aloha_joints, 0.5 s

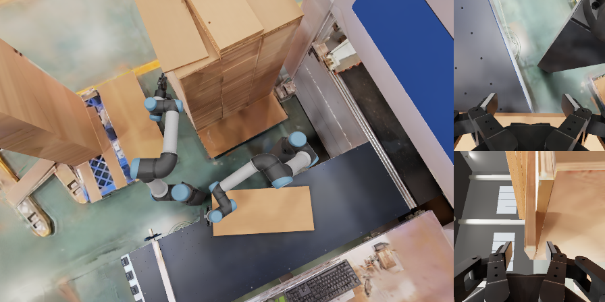R joints -153 -74 83 -9 98 -90, -721 -231 411, -84 54 0, 0 1 -100, 45. L joints -143 -41 66 -128 -97 29, 218 -358 62, -9 -24 -97, -93 37 -1, 85. Camera 196 -194 1941, -18 8 -98, 42 91 0
[-2.494, -0.717, 1.150, -2.235, -1.696, 0.501, 1.00, -2.667, -1.294, 1.447, -0.154, 1.715, -1.573, 0.53]

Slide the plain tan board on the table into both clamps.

[-2.491, -0.697, 1.188, -2.293, -1.697, 0.504, 1.00, -2.675, -1.256, 1.396, -0.142, 1.707, -1.573, 0.53]
